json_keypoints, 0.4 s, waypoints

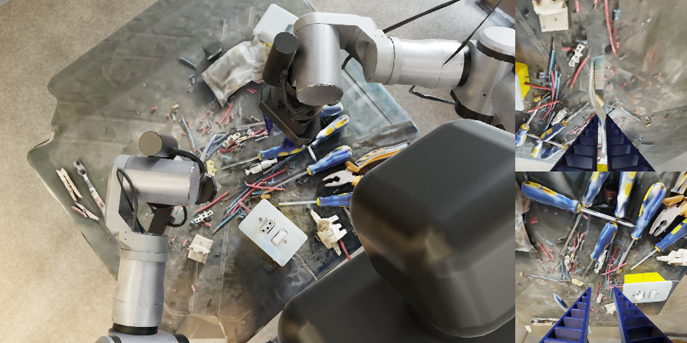R 331 -36 135, -4 18 -98, -98 -18 0, 31. L 363 133 88, 8 -15 -99, 86 51 -1, 11. Camera 119 148 1276, 16 -10 -98, -55 -84 0
{"right": {"points": [335.5, -57.2, 253.2, 356.2, -31.4, 135.1, 306.0, -40.4, 135.3]}, "left": {"points": [354.0, 151.1, 206.3, 376.7, 140.6, 87.9, 350.0, 124.8, 88.3]}}

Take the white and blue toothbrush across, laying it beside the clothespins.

{"right": {"points": [312.8, -160.5, 258.6, 333.7, -134.7, 140.4, 282.8, -143.6, 140.7]}, "left": {"points": [376.9, 201.9, 198.6, 400.5, 204.0, 80.3, 389.2, 182.0, 80.3]}}
